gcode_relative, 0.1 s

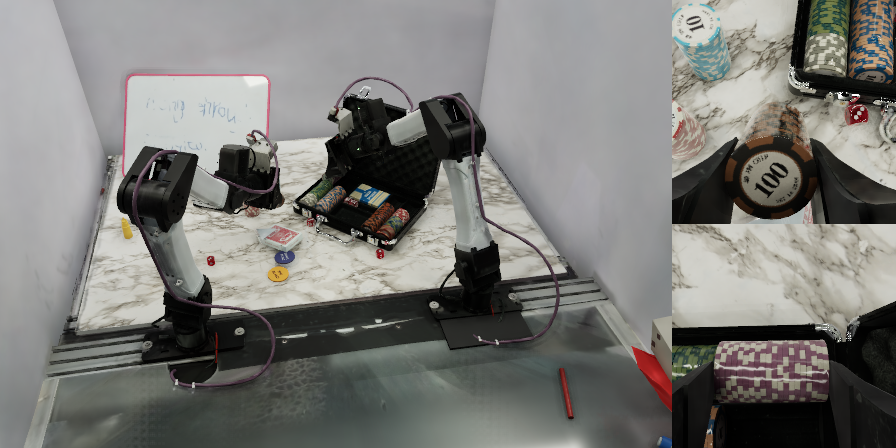R 488 -77 79, 58 63 -52, 73 -68 -1, 66. L 348 107 103, 74 -54 -40, -57 -82 5, 40. Camera -797 143 928, 77 -13 -63, -17 -99 0

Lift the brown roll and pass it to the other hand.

T1 G91 G1 X0.0 Y0.0 Z0.0 A0.0 B0.0 C0.0 S26.0
T2 G91 G1 X1.3 Y-4.0 Z0.0 A-0.4 B-0.7 C-0.4 S0.0
